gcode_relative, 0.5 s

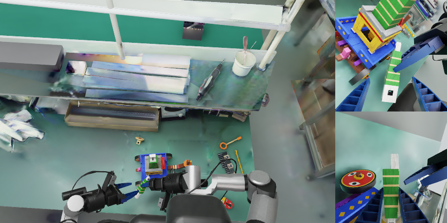R 242 154 166, -3 76 -65, -14 64 75, 23. L 221 209 180, 38 -81 -45, -51 -59 62, 71. Camera 57 56 1356, 45 1 -89, 6 -100 2

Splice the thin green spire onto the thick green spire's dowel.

T1 G91 G1 X3.1 Y-25.7 Z72.4 A-10.3 B-26.7 C29.3 S9.3
T2 G91 G1 X38.0 Y-15.0 Z32.2 A-10.0 B37.8 C9.4 S70.7
